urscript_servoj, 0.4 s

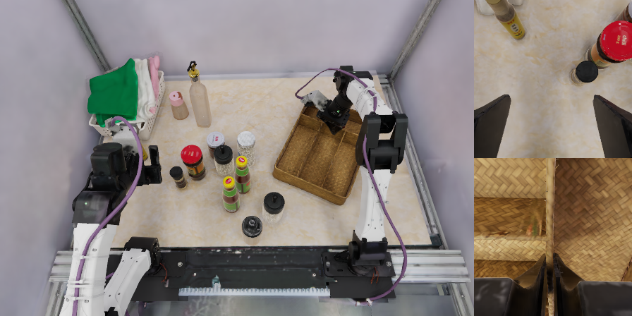R joints 1 132 116 -68 -11 -62, 458 -297 42, 7 20 -98, 89 -45 -3, 5. L joints -3 38 53 -50 -2 -1, 217 305 230, 81 1 -58, 0 -100 -1, 88. Camera -175 13 952, 50 4 -87, 1 -100 -4
servoj([0.0195, 2.3123, 2.0214, -1.1817, -0.1950, -1.0762]) # right
rq_move(241) # right
servoj([-0.0512, 0.6627, 0.9279, -0.8655, -0.0400, -0.0216]) # left
rq_move(0) # left

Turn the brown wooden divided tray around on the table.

servoj([0.1089, 2.2062, 1.8441, -1.1566, -0.2491, -1.4394]) # right
rq_move(255) # right
